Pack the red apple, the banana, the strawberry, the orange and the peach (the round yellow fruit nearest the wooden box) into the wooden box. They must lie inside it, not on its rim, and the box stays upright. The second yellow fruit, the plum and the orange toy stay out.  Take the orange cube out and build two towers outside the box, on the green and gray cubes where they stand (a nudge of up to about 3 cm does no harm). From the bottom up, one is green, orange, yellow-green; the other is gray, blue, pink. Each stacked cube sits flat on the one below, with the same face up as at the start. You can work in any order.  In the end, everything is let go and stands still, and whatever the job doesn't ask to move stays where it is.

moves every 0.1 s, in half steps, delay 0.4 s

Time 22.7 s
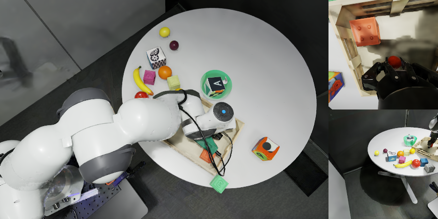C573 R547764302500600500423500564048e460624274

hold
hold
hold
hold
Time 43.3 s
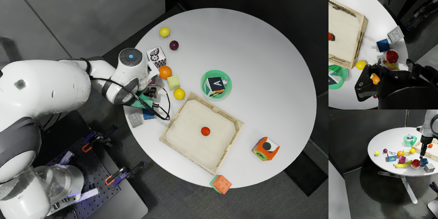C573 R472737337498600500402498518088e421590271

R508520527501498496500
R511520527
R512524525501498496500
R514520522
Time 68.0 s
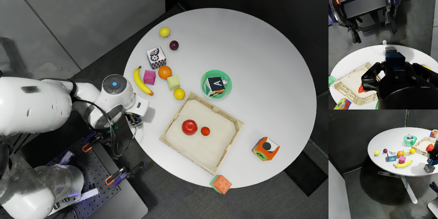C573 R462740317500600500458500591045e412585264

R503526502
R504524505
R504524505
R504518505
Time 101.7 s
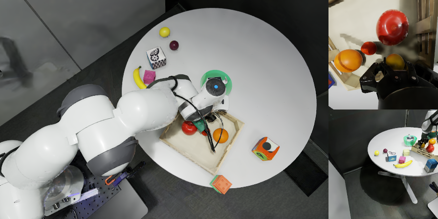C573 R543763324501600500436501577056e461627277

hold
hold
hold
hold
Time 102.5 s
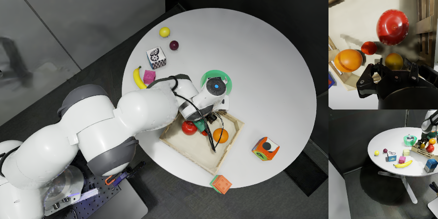C573 R543763324500600499436501577078e461627277

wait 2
R492488497
R484474491
R482444495500502500500
R481416496
R462398520500512500500
R442390542500520500500
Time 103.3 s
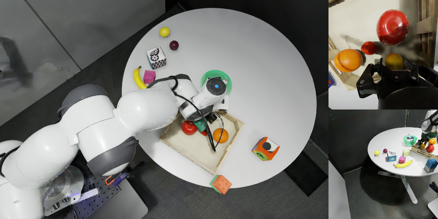C573 R543763324500600499436501577078e460627277

R423412559500524500500
R413436569499526502500
R411456570501526503500
R430474549501524503500
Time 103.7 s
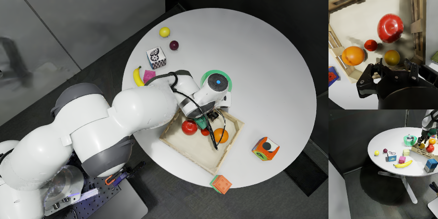C573 R544757325501600500436501577078e459624276

R435480545501524503500
R437482546502526501500
R433482555502528501500
R442482542502524501500
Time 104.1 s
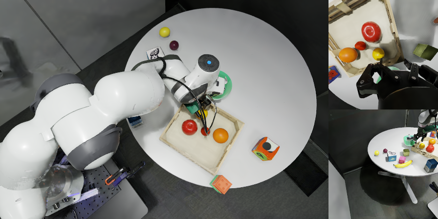C573 R534745338501600499443501582078e452616280

R441482547502524501500
R440484548502524501500
R443484543500524500500
R443488543500524500500
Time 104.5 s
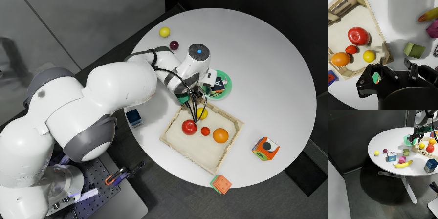C573 R527745347501600499451501587078e449615284

R448492540500524500500
R455494534501522503500
R468494519501518503500
R475498515502518501500
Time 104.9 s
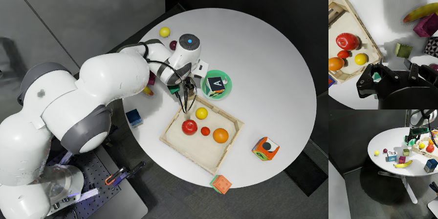C573 R520744356501600499457501590078e446615287

R482502512502518501500
R482506512502516501500
R483508515502514501500
R485510511500514500500
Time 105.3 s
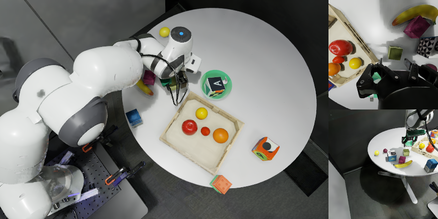C573 R514744362501600499463501593078e443615290

R488514511500514500500
R492516509502514501500
R496518509503512499500
R500514507503512499500
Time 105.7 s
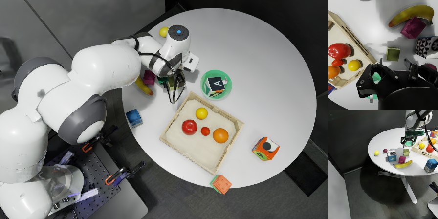C573 R512744364500600499466501594078e442615291

R502510508503510499500
R503506509504510498500
R503502509504510498500
R503502509504508498500
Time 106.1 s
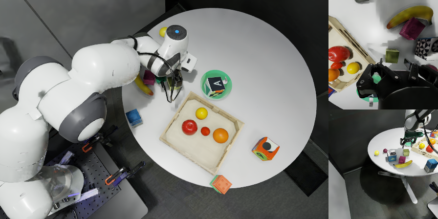C573 R510747365500600498469502595078e442616292

R503500507504508498500
R501502506503506499500
hold
hold
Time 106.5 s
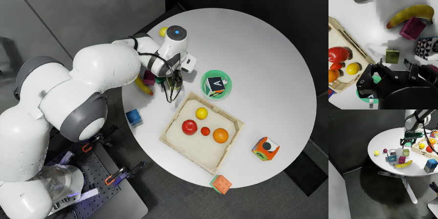C573 R510747365500600498470502595078e442617293

hold
hold
hold
hold
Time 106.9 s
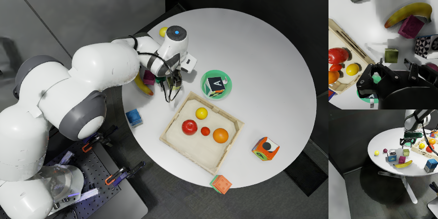C573 R510748366500600499472501596078e442617293

hold
R505520503
R512540508
R511560505
R511572505
R509570504
R508562506
R508546506
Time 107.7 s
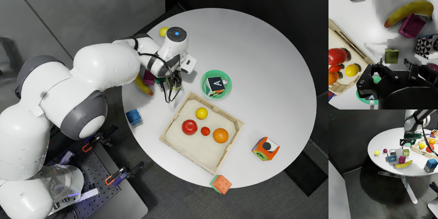C573 R510750366500600499473501596078e442618294

R508532506
R502514501
R493500495
R493494495
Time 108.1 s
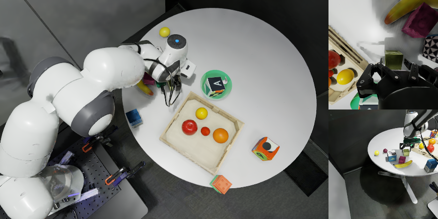C573 R510760366500600499473501596078e445624297

R493492495
R492492494500498500460
R492492494500498500460
R493492493500498500460
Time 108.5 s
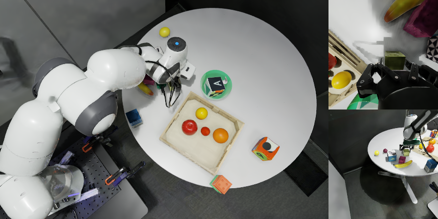C573 R511764366500600499473501596078e446626298

R493492493500498500460
R493492493500498500460
R493496493500498500460
R495496497500498500460
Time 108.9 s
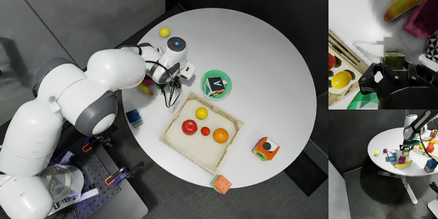C573 R511764366500600499473501596059e446626298

R498496499500498500460
R502496501
R502498501
hold
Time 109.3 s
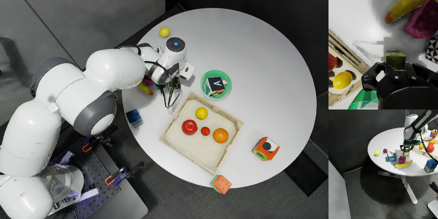C573 R510763365500600499473501596045e445625297

hold
hold
hold
hold
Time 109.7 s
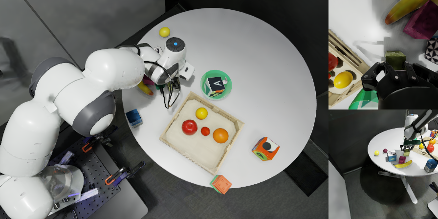C573 R510762365500600499473501596045e445625297

hold
R496486495
R489472488
R493444483500498500490
R497418476500496500490
R510400446499492502490
R522392415499488502490
R530410397498488503490
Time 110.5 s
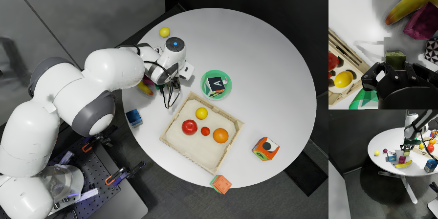C573 R509762365500600499472501596045e445624297

R529432391498488503490
R523452397498488503490
R510472429498490503490
R509480434499490502490
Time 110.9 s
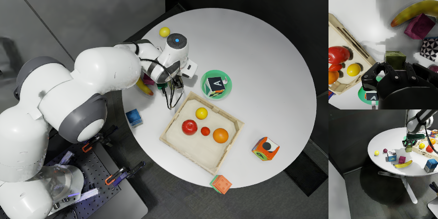C573 R512749359501600500468500595045e442615291

R515480433499490502490
R522478423499490502490
R522480437500492500490
R525478432500492500490
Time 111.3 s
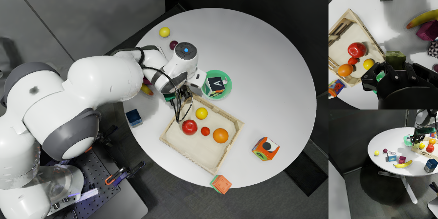C573 R517742346501600500463501593045e442608283

R526478431502492501490
R530476421502490501490
R523480438502494501490
R524480434502494501490
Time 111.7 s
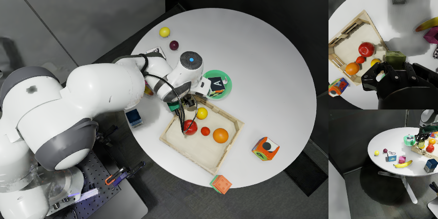C573 R521739335500600499458501591045e442605278

R524478434502492501490
R528476424502490501490
R524480441502494501490
R524478437502494501490
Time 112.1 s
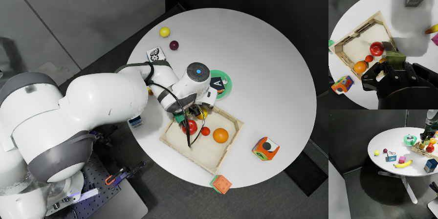C573 R525737323500600499454501589045e442603273

R524478434502492501490
R528476424501492503490
R522478440501494503490
R525478435501494503490
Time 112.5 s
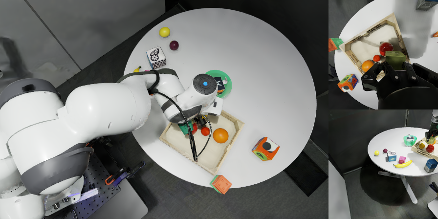C573 R529735314501600499451501587045e443602269

R528476432502494501490
R532476422502492501490
R526480438502494501490
R528478434502494501490
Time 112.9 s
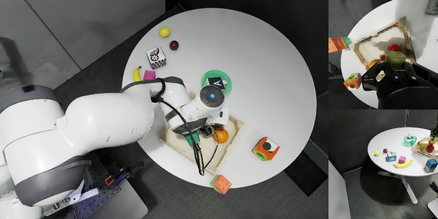C573 R534733303501600499447501585045e443600265

R529478433502494504490
R534476426502492504490
R530478443503494502490
R535476439503494502490
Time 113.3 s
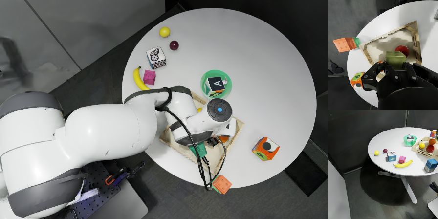C573 R538731292501600499443502582045e443600261

R537476436503494502490
R543474427503492502490
R537478443
R539478440503494502490
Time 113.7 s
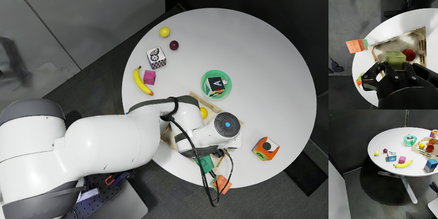C573 R541729281501600498439502580045e444599257

R540480438503494502490
R544480433503492502490
R549482425503492502490
R552486422503492502490
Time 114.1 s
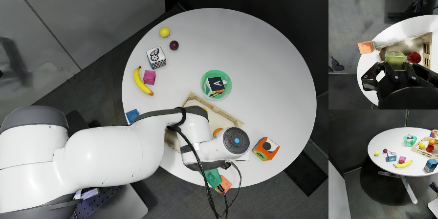C573 R545726270501600498436502577045e444599254

R549494436504494501490
R547502445504494501490
R543508455503494502490
R542508461503494502490
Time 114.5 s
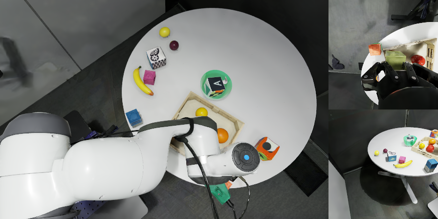C573 R549723259501600498432502574045e445599251

R537508475
R534510479503496502490
R531514483
R529514483504498501490
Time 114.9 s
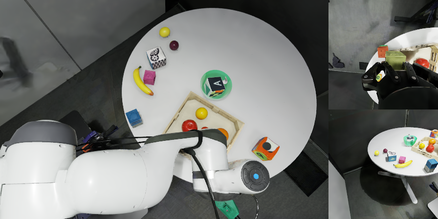C573 R553722249501600498430502571045e447600248

R529514483504498501490
R527512485
R527514489
R526518494503498499490
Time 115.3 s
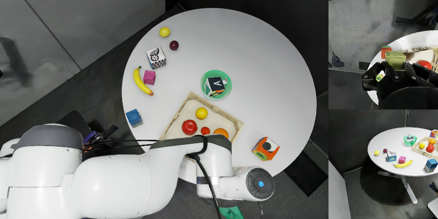C573 R555723245501600498428502569045e448602246

R525520495
R526518498
R526512498
R527508499
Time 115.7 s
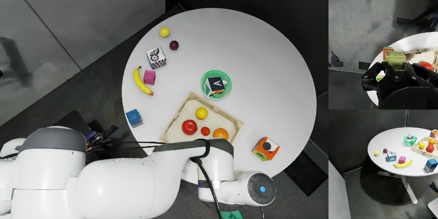C573 R555725243500600498427501568045e450603245

R527506499
R527504499
R526506498
R523506499
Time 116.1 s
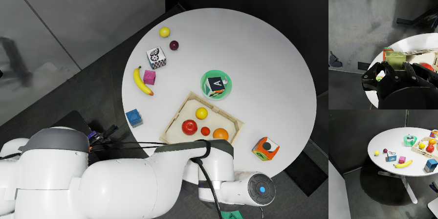C573 R555726243499600498426501567045e451604245

R516506499
R510504500
R504502501
hold
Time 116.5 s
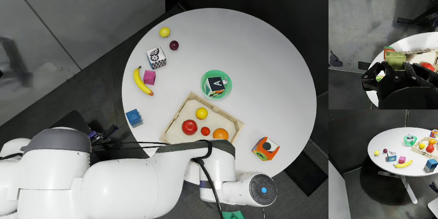C573 R557726243500600499426501567045e451604245

R497496501
R496496502
R494496501
R494498501
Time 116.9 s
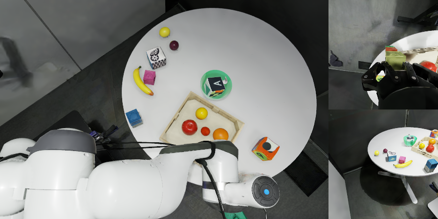C573 R559727242501600500426501568045e453606245

R494498501
R494498501
R494498501
R494498501
R502508501
R509520501500498500490
R511532502
R511542502500496500490
R511538502
R511536502
R511532502
R512526504
R512524504
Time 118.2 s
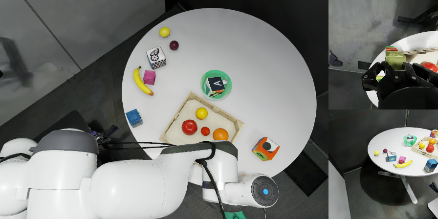C573 R559730242500600500425500567045e454607245

R512522504
R505518503
R499514502
R498512503
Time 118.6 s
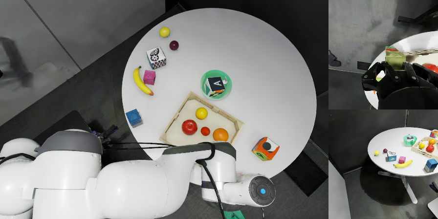C573 R559733242500600500425500566045e455609245

R498510503
R499508502
R501506503
R501506503
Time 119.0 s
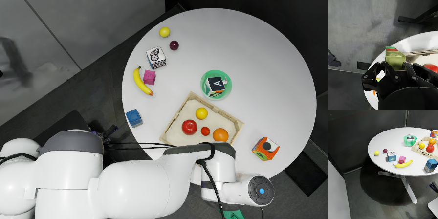C573 R559735242500600500425500566045e456609245

R501506503
R501504503
R501504503
hold
